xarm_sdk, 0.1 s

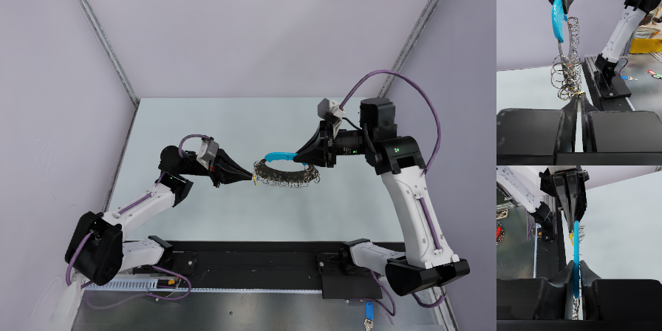R 190 -105 395, 10 97 -24, 98 -14 -16, 6. L 181 25 314, -14 -98 14, -99 14 0, 3. Camera -184 8 967, 52 2 -86, 1 -100 -1
right.set_servo_cartesian([189.8, -104.9, 394.8, -146.4, -73.4, 49.4])
right.set_gripper_position(65)
left.set_servo_cartesian([181.0, 24.9, 313.6, 0.7, -82.2, 81.2])
left.set_gripper_position(27)

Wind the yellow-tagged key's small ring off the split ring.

right.set_servo_cartesian([192.9, -105.6, 392.8, -149.0, -73.1, 51.2])
right.set_gripper_position(0)
left.set_servo_cartesian([185.0, 25.2, 308.7, 12.3, -81.8, 70.6])
left.set_gripper_position(0)
